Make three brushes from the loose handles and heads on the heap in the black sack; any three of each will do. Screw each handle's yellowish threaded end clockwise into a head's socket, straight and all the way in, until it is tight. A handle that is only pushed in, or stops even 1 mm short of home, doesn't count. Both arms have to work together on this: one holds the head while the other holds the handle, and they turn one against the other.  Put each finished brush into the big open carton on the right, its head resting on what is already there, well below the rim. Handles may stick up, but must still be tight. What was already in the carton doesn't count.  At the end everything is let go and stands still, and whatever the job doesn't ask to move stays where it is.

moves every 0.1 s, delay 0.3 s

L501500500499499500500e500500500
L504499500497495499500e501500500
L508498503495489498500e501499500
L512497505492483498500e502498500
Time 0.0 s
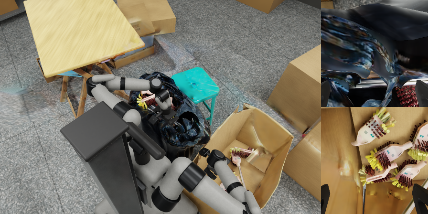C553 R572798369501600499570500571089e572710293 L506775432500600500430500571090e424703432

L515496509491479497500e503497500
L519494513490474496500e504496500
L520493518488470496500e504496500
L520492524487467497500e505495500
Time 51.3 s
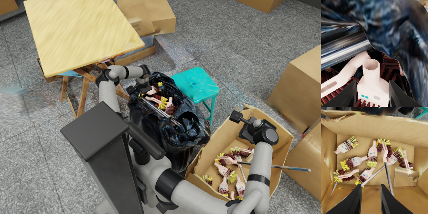C553 R589727382480594528556488582020e556680288 L472783494495596527450474583034e441686426

L494515501
L497513504
L499509506
L501506503501500499466
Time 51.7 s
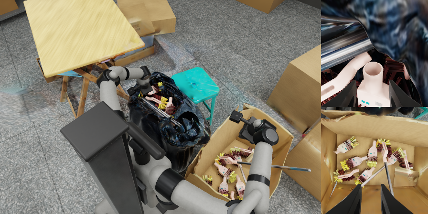C553 R589727382480594528556488582020e556680288 L473787495496596527450475583034e441689428

L503501502501500499466
L502499502501500499479
L502500501501500499488
L502500501500500499488
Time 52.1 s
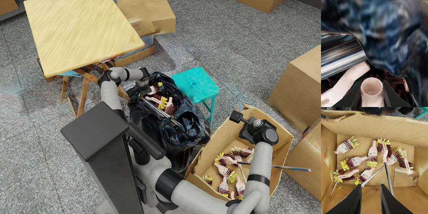C553 R589727382480594528556488582020e556680288 L472790496495596527450474583013e442691429

L502500501500500499488
L501494498
L499489496
L497489496
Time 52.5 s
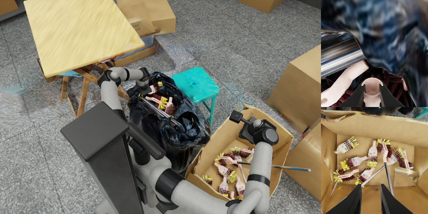C553 R589727382480594528556488582020e556680288 L472790496495596528450474583013e441690429

L496488495
L494488492
L496489494
L498488495500498500490
L496488493499496500490
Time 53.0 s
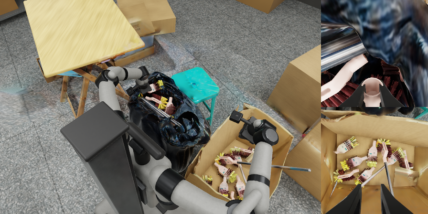C553 R589727382480594528556488582020e556680288 L471785495496596529450473583013e439688427

L497491494500496499490
L497490496501491498490e489498496
L498489493500485498490
L499487493500481497490
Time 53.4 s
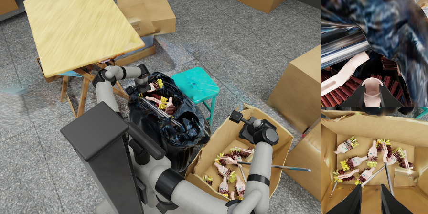C553 R589727382480594528556488582020e556680288 L471781493496596528448474581013e437686425

L498487493501481497490
L500486494502482497490
L501485494501483497490
L501485494501483497490
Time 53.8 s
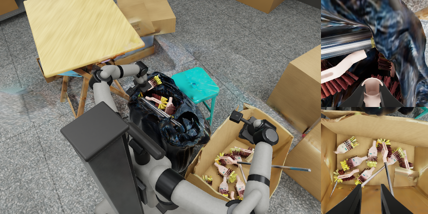C553 R589727382480594528556488582020e556680288 L470777491493596529428475565013e434684423

L501485494501482497490
L500485495501482497490
L500486495502482497490
L499491497501489498490
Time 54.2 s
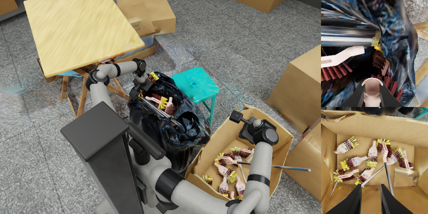C553 R589727382480594528556488582020e556680288 L471771489489595528414477545013e431682420

L500496498500497499490
hold
hold
L503498502501499499490e501499500
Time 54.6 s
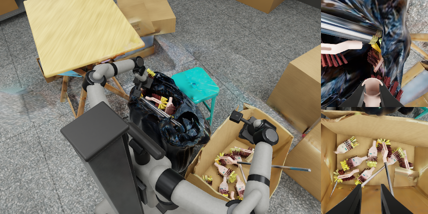C553 R589727382480594528556488582020e556680288 L471767487488595527407479530013e430681418

L514492509504496498490e505498501
L529483518508493496490e512497503
L545473524511490494490e520495505
L555464526513487493490e525493505
L560459522512483493490e529492504
L562457515510480492490e533491503
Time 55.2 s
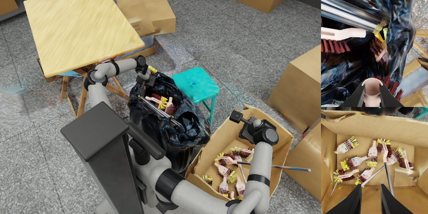C553 R589727382480594528556488582020e556680288 L477764491489594533404481522013e432680419

L561457505507478492490e535490500
L558460494503477492490e536490498
L555464483499476492490e535491496
L549470473495477494490e534492494
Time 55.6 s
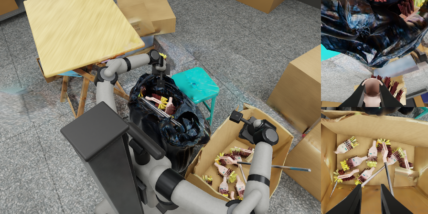C553 R589727382480594528556488582020e556680288 L500748500488589543401490493013e443677421

L543477465492479495490e532493493
L537482462491482497490e528494492
L531487463491485498490e524495492
L523490470492489498490e518496493
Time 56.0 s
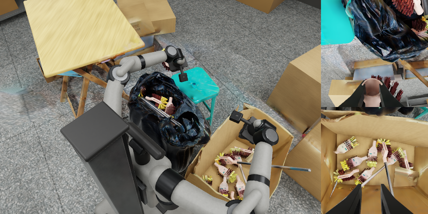C553 R589727382480594528556488582020e556680288 L522734490482593533410498457013e458674419

L513494481495494499490e510498496
L505496492498497499490e504499498
L501498499
hold
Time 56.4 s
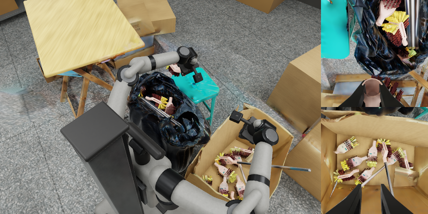C553 R589727382480594528556488582020e556680288 L531731478480596520417495444013e465672417

hold
hold
hold
R499502504e502500502
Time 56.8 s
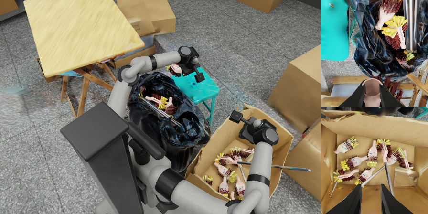C553 R589727382480594528556488582020e556680288 L531730478481596520418495443013e466672416

R495506516502500501500e506501509
R490512534504500502500e512502519
R481520552505500504500e519505530
R473529562505501506500e523508540
R465533569505501506500e524511547
R456538572505501506500e523515554
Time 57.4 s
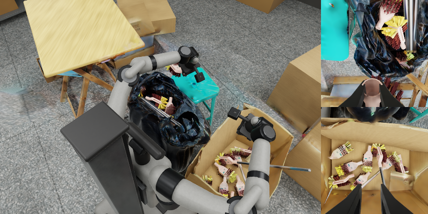C553 R587729390479592532557485580020e558681292 L531730478481596520418495443013e466672416

R446542573504502506500e520519559
R437545569503502506500e515522563
R430546562502502505500e509524565
R424545554500501504500e503526565
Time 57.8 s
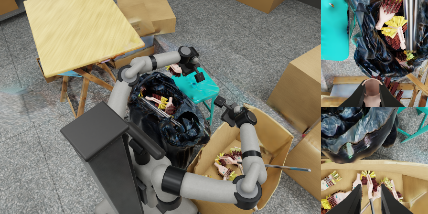C553 R574741417474587541562482577020e566685310 L531730478481596520418495443013e466672416

R421542544499501502500e497527563
R419537535e491527559
R421532524498499500500e486526553
R427526517498499499500e483523547
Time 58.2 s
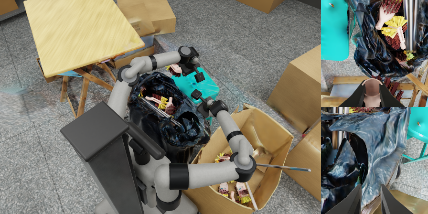C553 R548757440471585545566484573020e569694334 L531730478481596520418495443013e466672416

R435519511499498498500e482520540
R446514505499497498500e483516531
R460510502499498498500e487512522
R477507501e491507514
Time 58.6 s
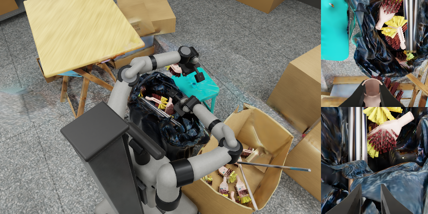C553 R517769450472586544566484573020e564703354 L531730478481596520418495443013e466672416

R489504500e496504506
R498503500
R501502500
hold
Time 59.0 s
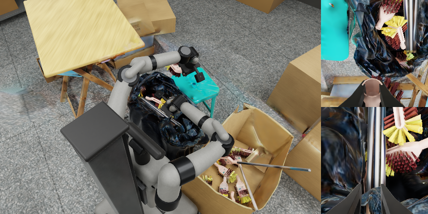C553 R506771451472586543564484575020e560707361 L531730478481596520418495443013e466672416

hold
hold
hold
hold
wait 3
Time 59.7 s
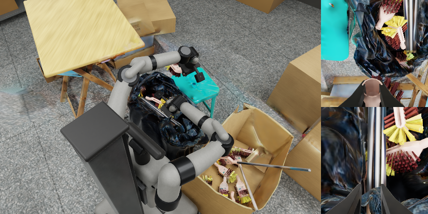C553 R506772450473586542565484574020e560707362 L531730478481596520418495443013e466672416

hold
R499505504 L500500500500500500507
R498509509
R496510511
R494509511
R493509511
R493510510 Le505497494
R493509511 Le506497494
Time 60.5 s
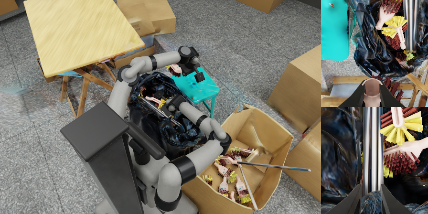C553 R506775454474587542566483574020e558709364 L531730478481596520418495443013e466672416

R493507509
R493507509501500501500 L503499499
R494508510
R495510511 L499501501
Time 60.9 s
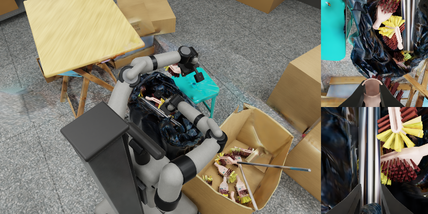C553 R505780458474587542566484574020e555712368 L531730478480596518419495441013e467671415

R495509512
R493509511
R492509511 Le505498494
R492509510 Le506497494
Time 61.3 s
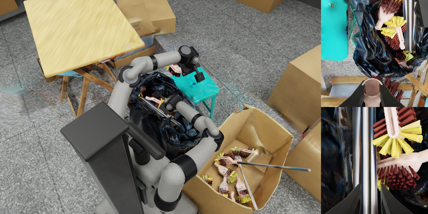C553 R505783462475587543566483573020e552714370 L531730478481596519419495442013e467671415

R494508509
R495508506 L502499498
R495508504
R495508503
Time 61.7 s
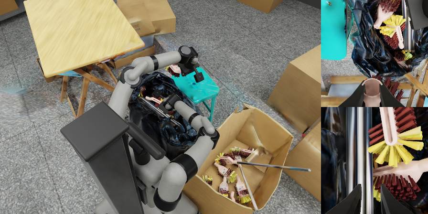C553 R503787466475587543566483573020e549716373 L531730478480596519419495442013e468671413

R496507503
R496506503
R496506502 Le505499495
R496505502 Le506498495
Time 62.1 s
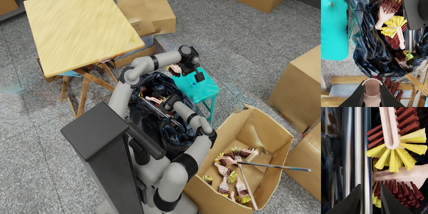C553 R503791468475587543566483573020e547719375 L531730478481596519419495442013e468670413

R496505502 L501498501
R497504502 L502498500
R497504502500500501500
R496503502
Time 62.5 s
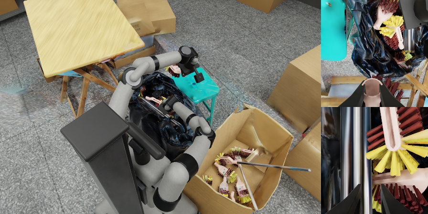C553 R503793469475587543566483573020e546720375 L531730478480596519419495442013e469670412

R496504502
R498504502
R498504502
R498503502
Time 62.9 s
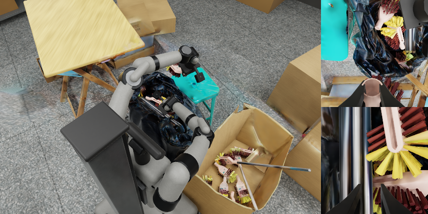C553 R502795469474587543567484573020e545721376 L531730478481596519418495442013e469670412

R497503502
R497503502 Le505499495
R497504502 Le505499495
R497502502 L501498500
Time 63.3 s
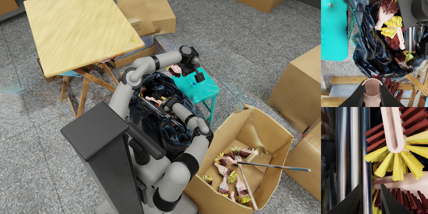C553 R502797470475587543567484572020e544722376 L531730478481596519419495442013e470670412

R497501501 L502498499
R496499501 L498501501
R497499500 L498501501
R497499500
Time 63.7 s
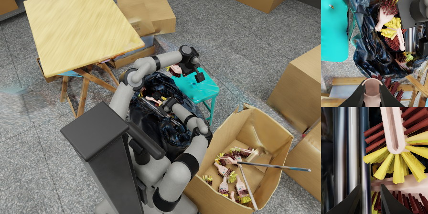C553 R502798470475587543567483572020e544723377 L532730478481596519418495442013e471670411

R498499500
hold
hold
hold
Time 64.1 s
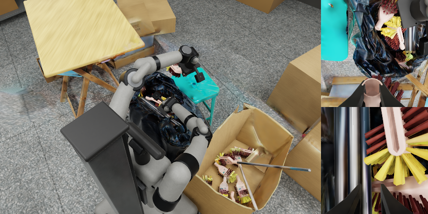C553 R502798470474586543567484573020e544723377 L531730478480596519419495442013e471670411

hold
R500504501
R501509501500499500500
R501511500
R500510499
R499508500
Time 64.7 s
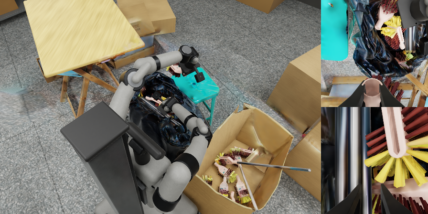C553 R502799471474586543566483573020e544723377 L531730478481596519419495442013e471670410

R502509500
R504510499
R505511498
R505513497
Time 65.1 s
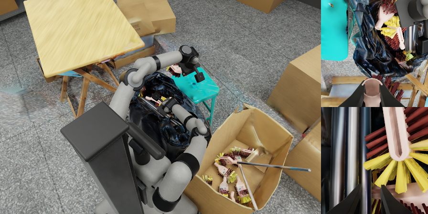C553 R501800472473585544565483574020e543724377 L531730478481596519419495442013e471670410

R505515496
R506514494497501499500
R507515492496501499500
R507517491496501499500
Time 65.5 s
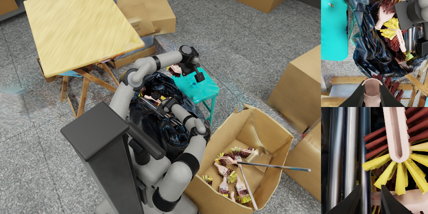C553 R500800474472585545565482574020e541725378 L531730478481596519419495442013e471670410

R507516491496501499480
R507516490496502499480
R508515491497502499492
R510514489496502498500
